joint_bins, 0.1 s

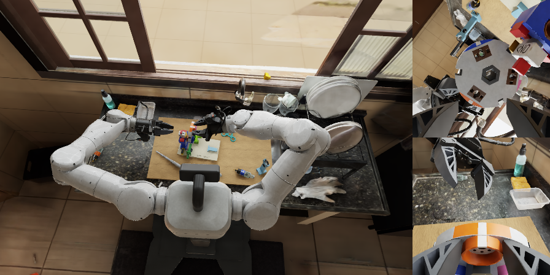R joints 48 -62 -66 -114 108 -19 27, 382 48 235, 11 88 -46, 99 -13 -2, 34. L joints 153 19 -128 -93 80 -13 70, 377 165 229, 2 -98 -19, 78 13 -61, 55. Camera -178 -25 1209, 47 2 -88, 6 -100 1

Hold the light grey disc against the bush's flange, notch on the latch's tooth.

126 126 127 129 126 128 126 0 128 128 128 128 128 128 128 152
